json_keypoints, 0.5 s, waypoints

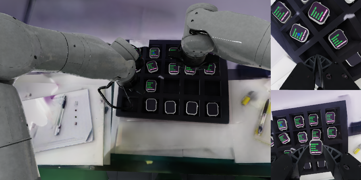R 414 -76 79, 0 0 -100, -16 -99 0, 37. L 370 133 18, -1 0 -100, -65 -76 0, 5. Camera 137 -2 846, 26 14 -96, 3 -99 -14
{"right": {"points": [414.6, -75.7, 199.3, 418.8, -48.1, 79.2, 409.7, -104.2, 79.5]}, "left": {"points": [370.5, 133.4, 137.9, 361.7, 123.5, 17.9, 378.1, 142.8, 17.8]}}

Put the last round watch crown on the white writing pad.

{"right": {"points": [414.5, -75.7, 199.3, 418.2, -51.7, 79.2, 410.2, -100.7, 79.4]}, "left": {"points": [370.7, 133.8, 184.4, 363.1, 125.4, 64.5, 377.0, 141.8, 64.4]}}
